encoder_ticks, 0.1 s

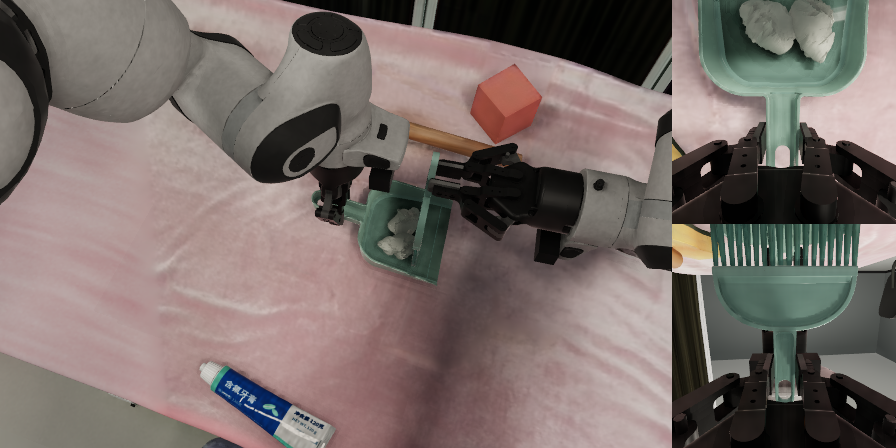R joints -12 38 14 -113 78 94 -13, 534 12 166, -12 99 -1, -99 -12 2, 19. L joints 25 25 -33 -131 23 151 12, 517 145 46, 0 -4 -100, -99 -11 1, 28. Camera 87 -14 840, 44 17 -88, 36 -93 0
1913,2485,2207,766,2939,3116,1897,19,2332,2331,1667,555,2310,3763,2186,28

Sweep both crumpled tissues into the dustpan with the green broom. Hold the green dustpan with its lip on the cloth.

1900,2422,2210,736,2953,3101,1916,0,2346,2311,1651,552,2291,3748,2200,0
